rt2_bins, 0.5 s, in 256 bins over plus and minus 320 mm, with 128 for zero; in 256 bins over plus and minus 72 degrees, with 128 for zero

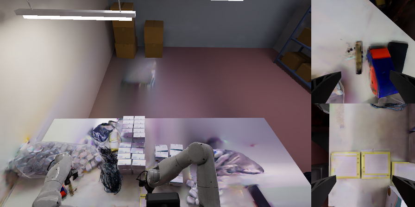R 241 66 156, 0 25 -97, 100 0 0, 89. L 298 644 156, -15 23 -96, -51 81 27, 89. Camera -68 49 1320, 70 -4 -71, -3 -100 3

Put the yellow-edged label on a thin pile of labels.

1 128 128 128 128 128 128 0 128 128 128 128 128 128 0
